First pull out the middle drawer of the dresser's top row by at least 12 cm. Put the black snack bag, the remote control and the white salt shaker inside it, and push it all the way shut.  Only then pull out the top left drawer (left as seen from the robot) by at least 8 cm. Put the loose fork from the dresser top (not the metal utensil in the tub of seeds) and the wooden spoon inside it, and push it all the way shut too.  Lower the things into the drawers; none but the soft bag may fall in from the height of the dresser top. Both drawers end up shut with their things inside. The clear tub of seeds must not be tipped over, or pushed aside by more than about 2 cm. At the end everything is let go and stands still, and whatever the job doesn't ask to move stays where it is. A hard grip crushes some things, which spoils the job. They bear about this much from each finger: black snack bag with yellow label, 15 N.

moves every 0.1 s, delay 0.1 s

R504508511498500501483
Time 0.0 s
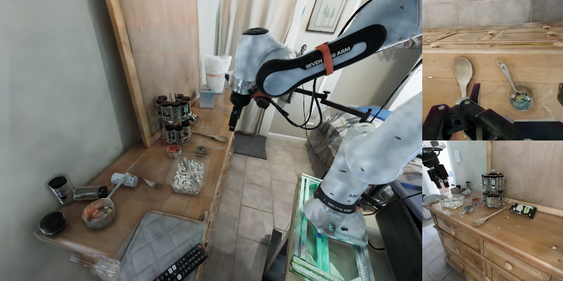C533 R528584411499597525470524408088e634488345

R507516522495499502483
R510523532493499503485
R511528538492498504495
R511529539492498504500
R510529538493498504500
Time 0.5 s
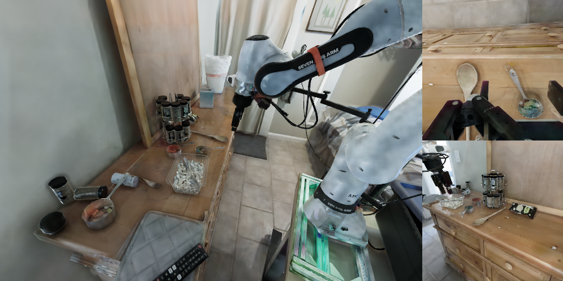C533 R533591421497598519469517406071e632487349

R509528536493498505500
R508528536494498505500
R509528536494498505500
R510528537495498505500
R510529538496498505500
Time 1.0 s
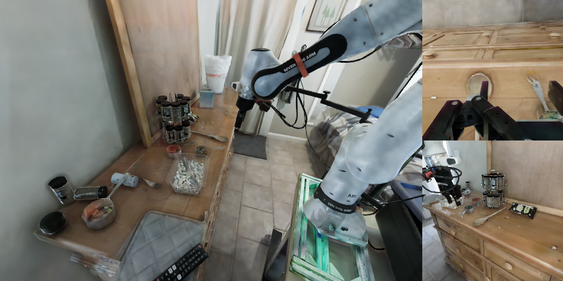C533 R538601434492599510470508405071e626487356

R510529538496498505500
R509529539497498505500
R509528540497498506500
R508528542498498506500
R508528543498499505500
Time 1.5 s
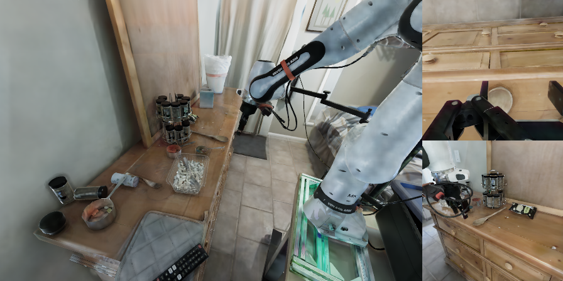C533 R544612445485599505470500404071e619487364

R508529544499499505500
R508530544499498505500
R507531544500498506500
R508532544500498506500
R507533544501498506500
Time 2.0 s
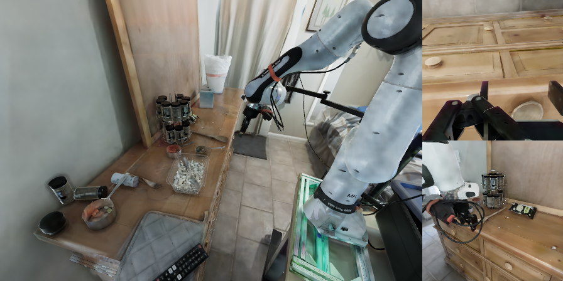C533 R548623457477597501471494404071e609490374

R507534545501498506500
R505535544501498506500
R503536544502499507500
R501537542502499507500
R499538542502498508500
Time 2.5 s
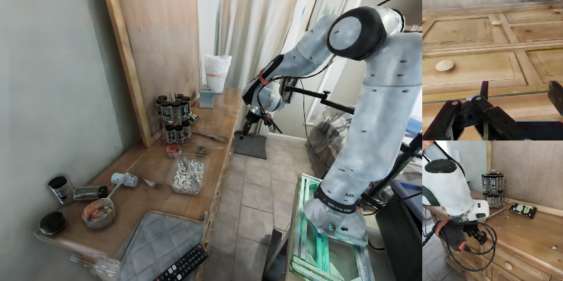C533 R553635469469595501472491404071e600497386

R497538542503498509500
R496539542504498510500
R494539542504499510500
R492538542505499511500
R489537542506499511500
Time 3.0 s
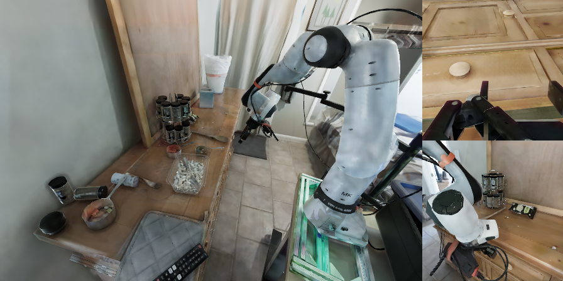C533 R554649481459591503473491404071e596506400

R487537543506499512500
R485537543507499512500
R483537543507499513500
R480537541508499513500
R478536541508499513500
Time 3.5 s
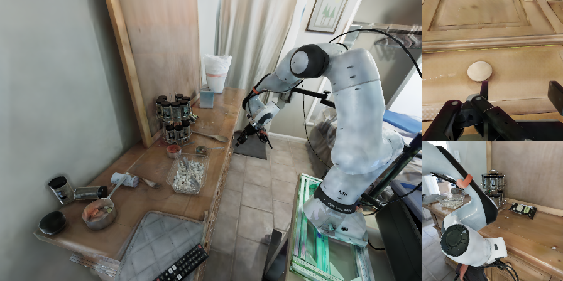C533 R551663492448585510474495404071e595519413

R477534538507499511500
R477530534506499510500
R478525529506499508500
R483516523505499506500
R484513519504499505500
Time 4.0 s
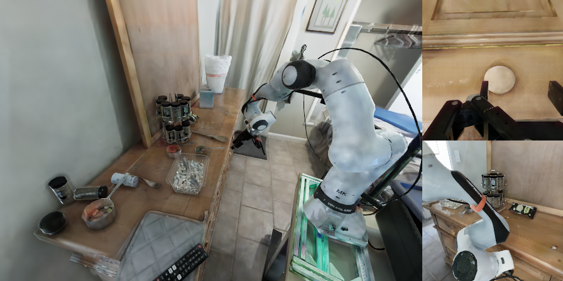C533 R546674500440579514475497403071e595531421

R485510517503500504500
R486508516503500504500
R487508514503500504500
R489508513503500504500
R490507513503500503500
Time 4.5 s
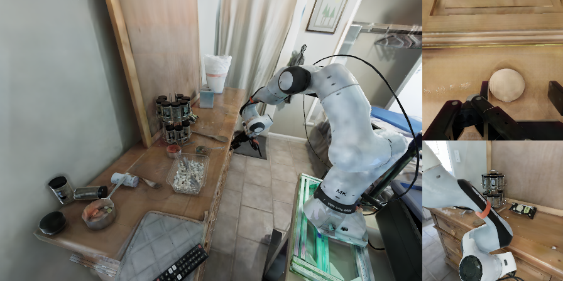C533 R542678502439578515475498403071e594536424

R490507513503500503500
R490506513503500503500
R492504511502500503500
R494503510502500502500
R495501510502500502500
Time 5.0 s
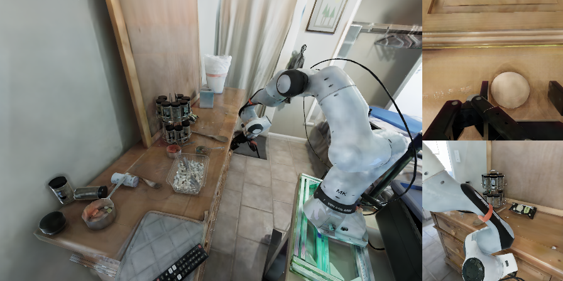C533 R540680503438577515475498403071e594539425

R496499509502500502500
R496499509502500502500
R496499508
R497499507
R498500505
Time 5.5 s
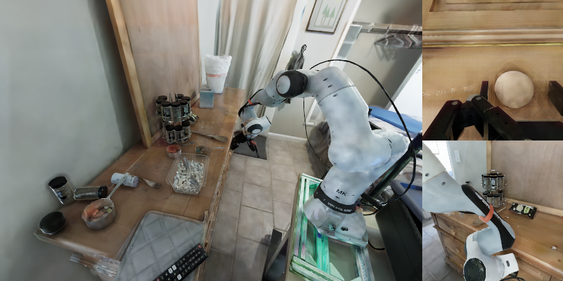C533 R540680505437576516475499403071e594540425

R499500502
hold
hold
hold
hold
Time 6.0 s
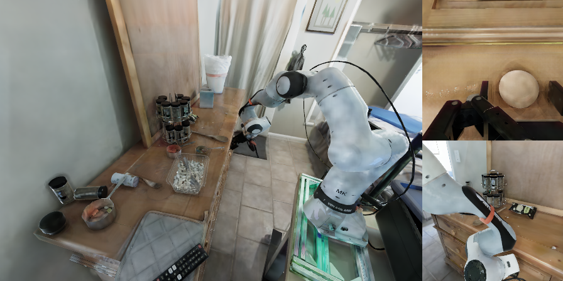C533 R539680505437576516475500403071e594541426

R500499499500500500460
R500499499500500500460
R500499499500500500461
R500499499500500500470
R500499499500500500480
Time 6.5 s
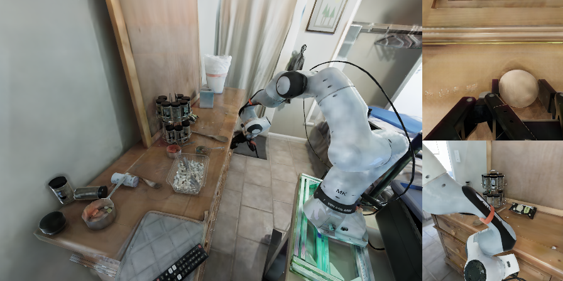C533 R539680505436575516475500403046e595541426

R500500499500499500483
R500500499500499500483
R500500499500499500483
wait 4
R513501496
R527503492
R540503489
R551503486
R560503484
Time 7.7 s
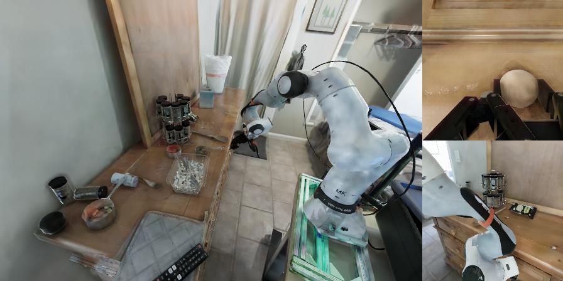C533 R543680504434573515476499403046e598540426

R564503483500502496490
R565503482500502496490
R564503482500502496490
R564503483500502496490
R563503483500502495490
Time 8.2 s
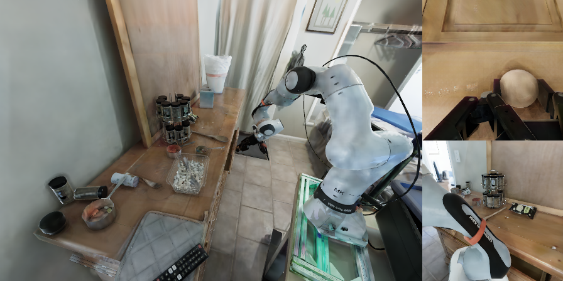C533 R560680500433573515477499403046e605536427

R563503483499502495490
R562503483499502495490
R563503482499502495490
R563503482499502495490
R564503482499502495490
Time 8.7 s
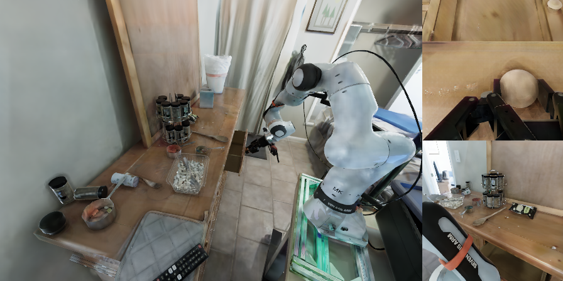C533 R575680497433572516476499403046e612533427

R562503482499502495490
R550504485499501494490
R545504486498501494490
R540504488498501494490
R538504488498501495490
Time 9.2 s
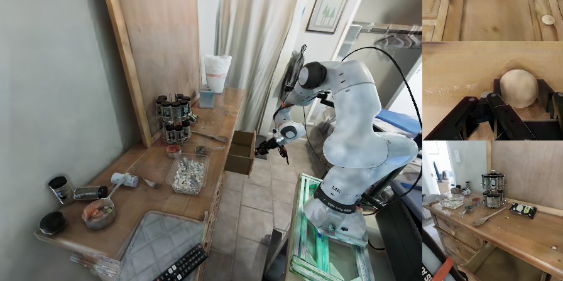C533 R590680493433572516476500403046e618531426

R536504489498501495490
R531504490498501495490
R529504490498501495490
R527504491498501495490
R526504491498501495490
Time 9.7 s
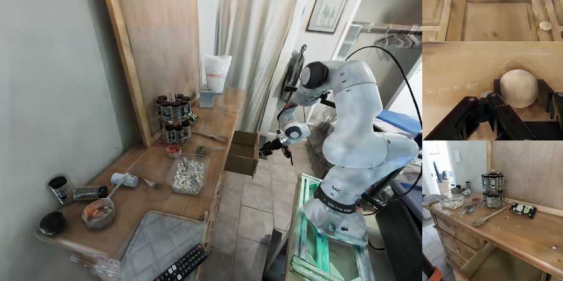C533 R595680492433572516476500403046e620530426

R527504491499501495490
R527504491499501495490
R528504490499501495490
R525504491498501495490
R523504492498501495490
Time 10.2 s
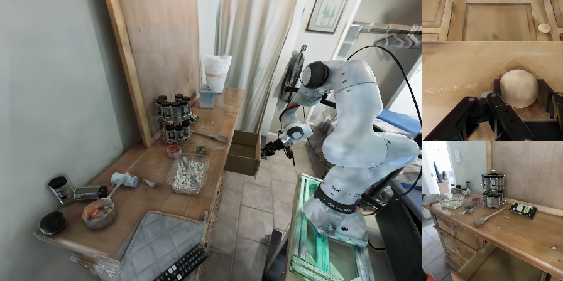C533 R599680491433572516476500403046e621530426

R520504492498501495490
R518504493498501495490
R517504493498501495490
R516504493498501495490
R512503494499501496490
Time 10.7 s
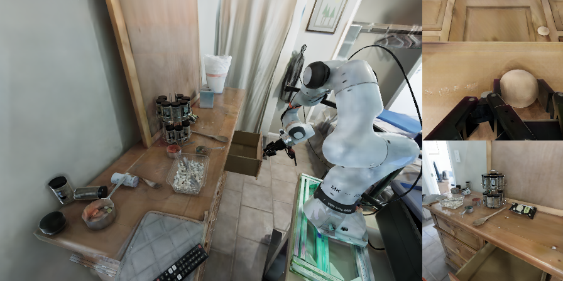C533 R602680490434573516476500403046e622529426

R507503496499501497490
R502503497
R499503498
R498503498
R497503498
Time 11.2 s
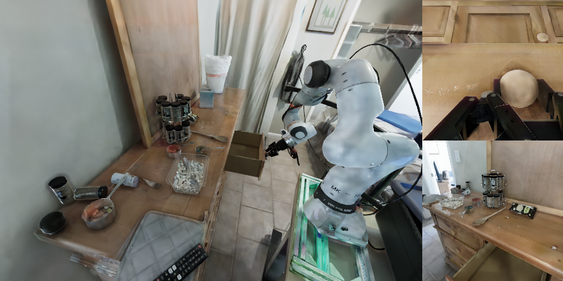C533 R604680489436575517476500403046e622529425

R497503498
R497503498
R497503498
R497503498
R497503498
R497503498
R497503498499501500523
R497503498499501500523
R497503498499501500523
R491499502500500502514
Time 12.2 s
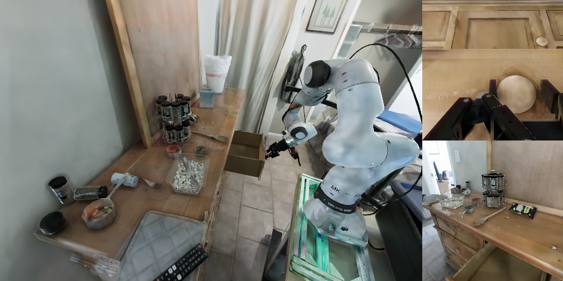C533 R606682487438577516475500403063e622529425

R490497506500500503505
R490496507
R491496507
R494496507
R496497506
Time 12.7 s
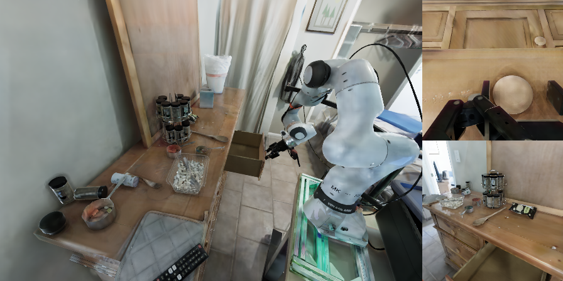C533 R604681488437576516475499403068e622529426

R498498503
hold
hold
R509480494499500499500
R517458489498500497500
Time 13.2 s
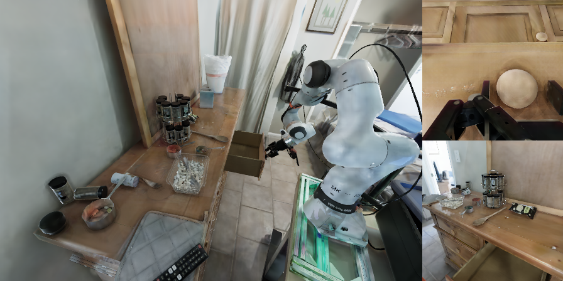C533 R603680489436575516475499403068e622526424

R512438479496500494500
R502422469494500492500
R495435469495500494500
R480440463494500492500
R471446458493500489500
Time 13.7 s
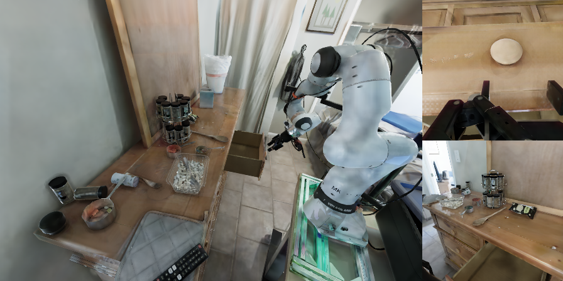C533 R604661486440579512474495404068e619514414

R465453458493500488500
R461456461494500488500
R463461465496500490500
R468466469498499491500
R471471472499499492500
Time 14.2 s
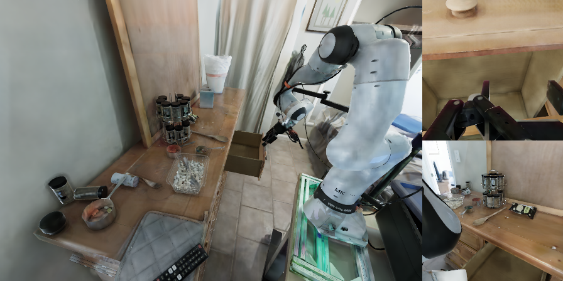C533 R588647476448585503475489404068e613501400

R471473474500500493500
R469475475500500494500
R468476475501499494500
R467476476501499494500
R467476476502499494500
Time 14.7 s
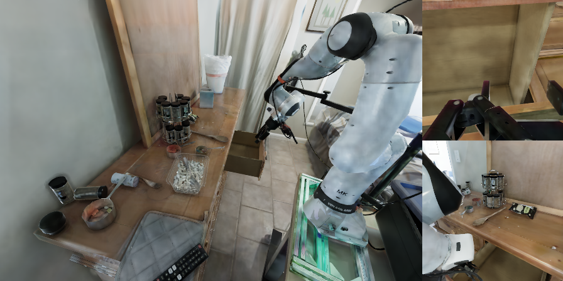C533 R573639469452588500475487404068e610496390

R467476476502499494500
R468477476502499495500
R469477476502500495500
R470477477503500495500
R470477476503500495500
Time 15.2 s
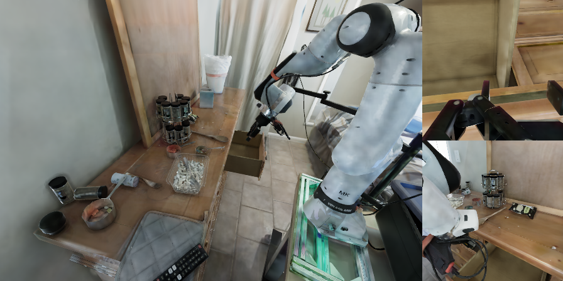C533 R558632463456590499476487404068e609493382

R470477476503499496500
R470477475503499496500
R470478475504500496500
R471478475504500496500
R470479474504500496500
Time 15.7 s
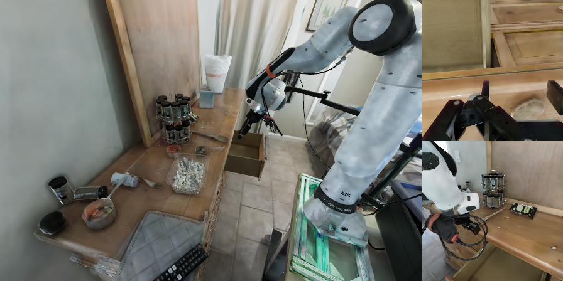C533 R543625455459591498477487404068e609491376

R471479474504500497500
R471480474505500497500
R472481473505500497500
R472481473505500497500
R471482472505500498500
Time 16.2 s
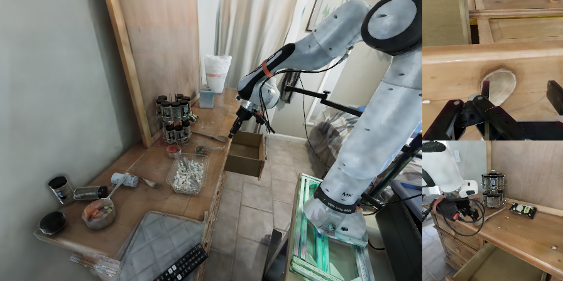C533 R529618446462593498477489403068e608489371

R471483472505500498500
R471484472506500498500
R471484472506500499500
R470484472506500499500
R470485472505499499500
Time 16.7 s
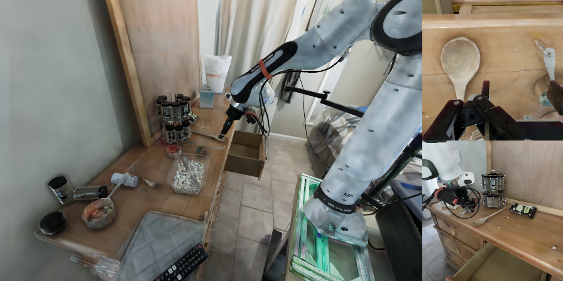C533 R516614435465594500477492403068e608489367

R469485473505499500500
R467485473505499500500
R466486474506500501500
R465487473506500501500
R464488472505500501500
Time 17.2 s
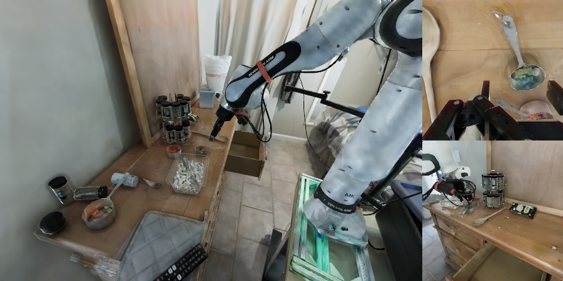C533 R504610423466594503478495403068e607489364

R464489472505499501500
R462490473505499502500
R461492473505499502500
R460494473504499503500
R459496472504499503500
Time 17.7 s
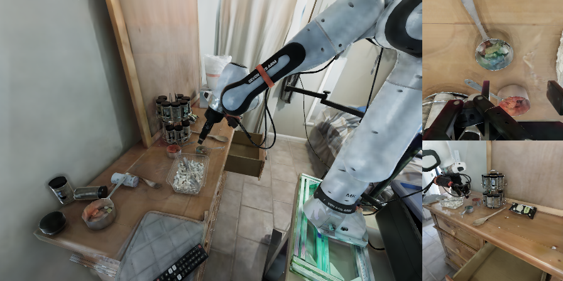C533 R492606411466594506478499402068e604489363

R459497472504499503500
R459497471504498503500
R458497470504498504500
R458497469504498504500
R458499468503498504500
